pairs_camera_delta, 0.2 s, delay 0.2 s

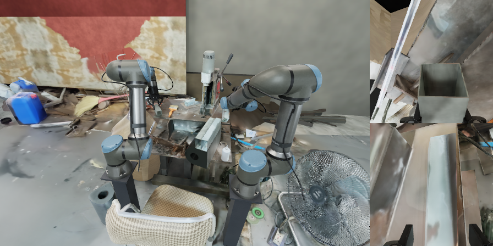R 336 -108 1393, -18 43 89, 94 35 3, 64. L -226 -119 1460, 18 98 9, 93 -20 30, 38. Camera 906, 0 -83 -55

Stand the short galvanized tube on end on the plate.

R: position x=+0 y=+0 z=+0 grip=+1 | L: position x=+6 y=-25 z=-4 rotation rx=+10.6 ry=+0.7 rz=+3.0 grip=-38
